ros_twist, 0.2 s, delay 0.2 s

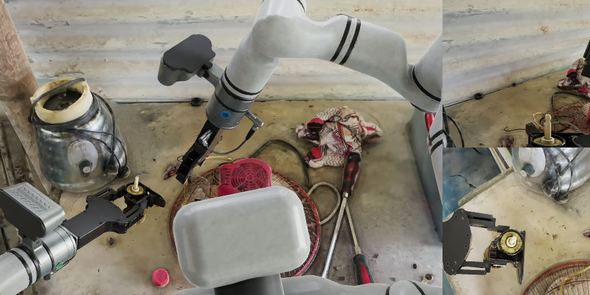R 358 32 183, 8 36 -93, 76 -62 -17, 49. L 348 145 126, 67 -66 -34, -70 -71 -1, 44. Camera -149 60 812, 65 -10 -75, -15 -99 0

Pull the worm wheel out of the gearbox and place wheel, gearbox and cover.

right_twist: {linear: {x: -0.015, y: 0.049, z: 0.013}, angular: {x: 0.37, y: -0.04, z: -0.26}}
right_gripper: {position: 0.037}
left_twist: {linear: {x: 0.000, y: 0.000, z: 0.000}, angular: {x: 0.00, y: 0.00, z: 0.00}}
left_gripper: {position: 0.000}
